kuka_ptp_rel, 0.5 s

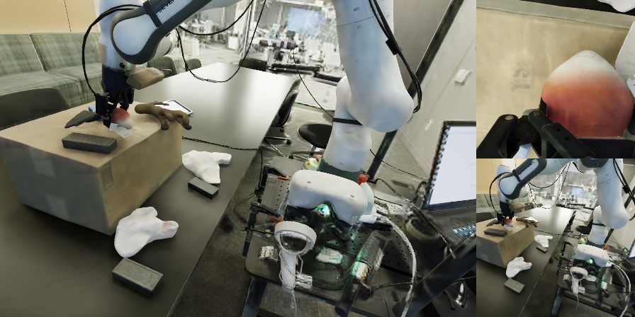R joints 16 27 -5 -102 3 140 3, 687 130 321, 16 3 -99, -11 99 1, 73. Camera 175 671 644, 17 -84 -52, -95 -29 14

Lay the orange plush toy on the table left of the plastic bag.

PTP_REL {A1 0.61, A2 -0.24, A3 0.00, A4 0.17, A5 0.03, A6 -0.31, A7 0.02}
GRIP(33.5)
